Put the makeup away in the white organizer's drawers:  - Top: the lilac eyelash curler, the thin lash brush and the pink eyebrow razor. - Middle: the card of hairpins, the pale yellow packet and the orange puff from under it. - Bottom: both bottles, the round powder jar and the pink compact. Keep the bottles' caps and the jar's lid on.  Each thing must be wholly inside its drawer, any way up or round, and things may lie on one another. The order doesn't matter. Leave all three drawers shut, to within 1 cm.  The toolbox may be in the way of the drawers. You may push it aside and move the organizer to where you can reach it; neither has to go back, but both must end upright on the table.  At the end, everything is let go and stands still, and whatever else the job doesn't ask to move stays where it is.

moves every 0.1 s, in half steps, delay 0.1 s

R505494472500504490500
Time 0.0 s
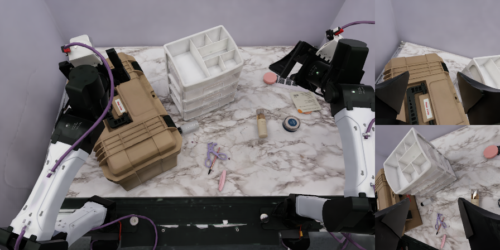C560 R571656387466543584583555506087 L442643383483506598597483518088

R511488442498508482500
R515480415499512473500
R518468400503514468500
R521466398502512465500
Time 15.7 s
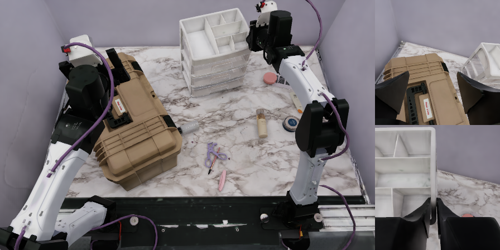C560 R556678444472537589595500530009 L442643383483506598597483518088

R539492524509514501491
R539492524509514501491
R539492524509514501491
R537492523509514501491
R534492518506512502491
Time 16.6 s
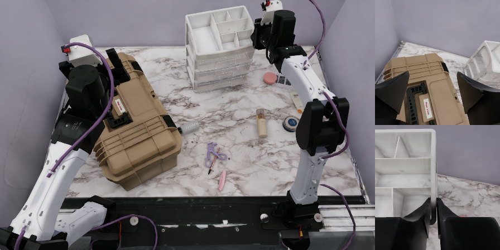C560 R561678448478534592597500523009 L442643383483506598597483518088

R494494498
R492494497
R492494497
R494494498
R494494498
R494494498
R494494498
R494496498
R494494498
R494494498
R494494498
R496496499
R497496498
R498496499501500498521
R498496499500500500521
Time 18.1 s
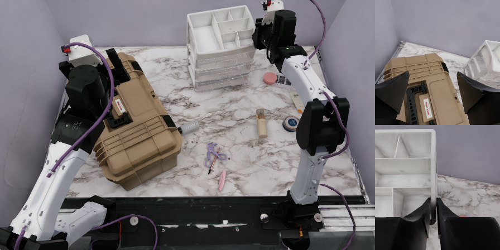C560 R562678448478534592597500523010 L442643383483506598597483518088

R500496500500500500520
R496500495
R493502495
R492502494
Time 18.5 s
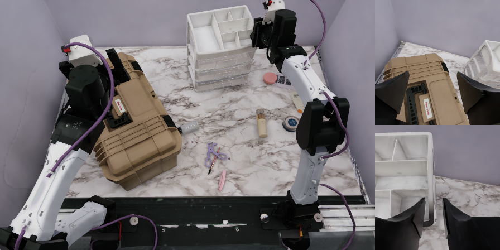C560 R563677448481532593598499521030 L442643383483506598597483518088

R493502495
R496502495
R496502495
R496502495
R495500497
hold
R498496499
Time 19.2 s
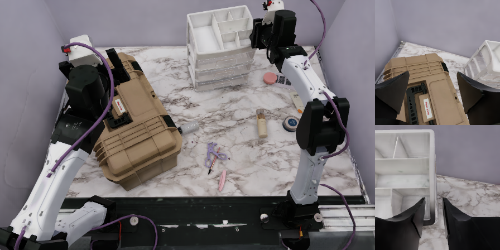C560 R562678448479534592598500522030 L442643383483506598597483518088

R500494500
R500494500
R502494501
R502496501
R502496501
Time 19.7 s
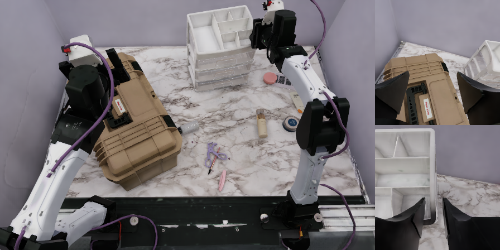C560 R562678448479534592597500522030 L442643383483506598597483518088

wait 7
R501480498
R499464497
R506450477
R509446458
R518464428
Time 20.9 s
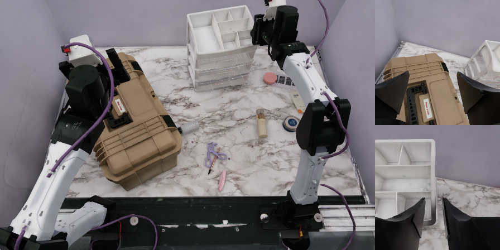C560 R562672447479532592597500522030 L442643383483506598597483518088

R519472409
R519494406494498498500
R494526421494498498500
R469560435492500497500
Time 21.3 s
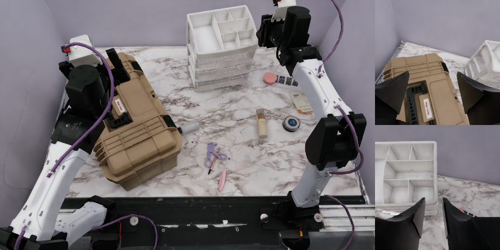C560 R565663433479529593597499522030 L442643383483506598597483518088

R450584446492500497500
R451570466
R449558472501502498507
R454548478507506500507
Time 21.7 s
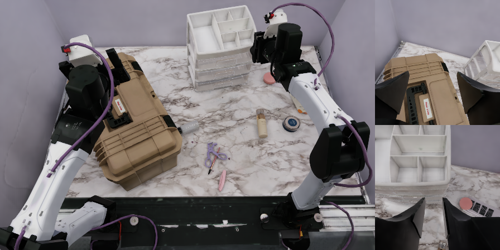C560 R558673426477535591597499525031 L442643383483506598597483518088

R446556473510506500505
R453546477509504501500
R457550478511506502500
R467552475512508504500
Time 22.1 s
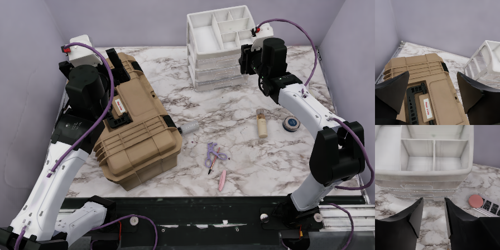C560 R550682422476533591597498526037 L442643383483506598597483518088

R462562467512508504500
R466550472511506502500
R465540483512506504500
R471532492511506505500
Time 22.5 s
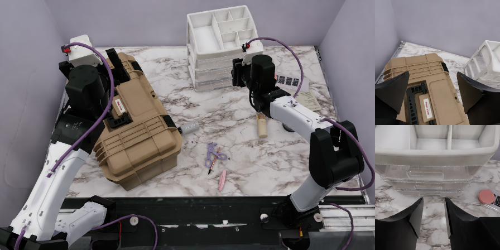C560 R545691417477531592597497525037 L442643383483506598597483518088

R472540495508506506500
R473552494502506504500
R481552506
R487550513494506498500
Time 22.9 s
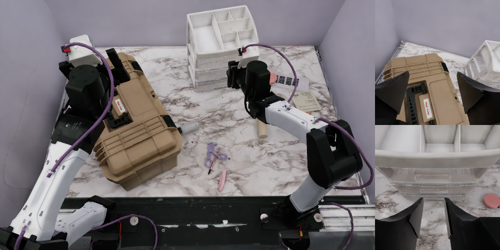C560 R540691417477523594597499524037 L442643383483506598597483518088

R493544517494504498500
R492534519495504497500
R491520523
R492514526
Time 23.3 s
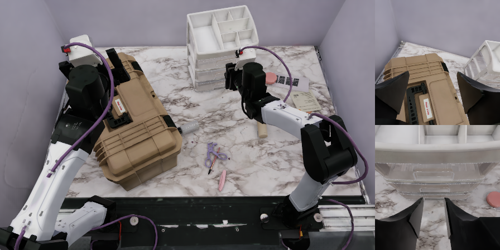C560 R540695419477526594597499524037 L442643383483506598597483518088

R493518524
R496524517
R499526512
R500526507
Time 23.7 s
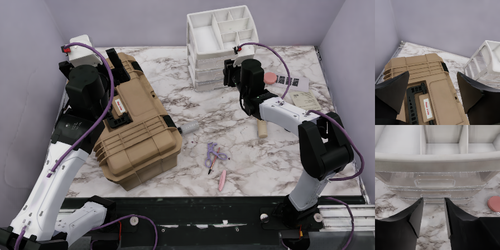C560 R539694421477524594597499524037 L442643383483506598597483518088

R500524507
R501524506
R501524506
R501522506
R501514503
